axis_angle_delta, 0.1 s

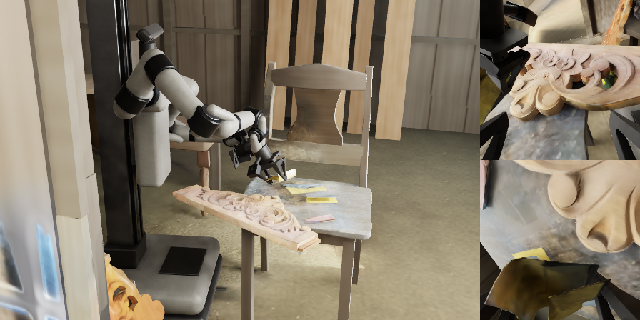R 435 -14 96, 50 -2 -87, -78 44 -46, 64. L 315 106 111, 3 -96 -26, -95 6 -31, 89. Camera 479 -1818 827, -9 93 -34, 100 10 0

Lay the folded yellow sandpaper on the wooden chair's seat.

right position: -3.3 -0.4 1.1; rotation: -0.34 0.35 0.87 7.5; gripper: 5.6
left position: 0.0 0.0 0.0; rotation: -0.94 0.05 0.33 0.1
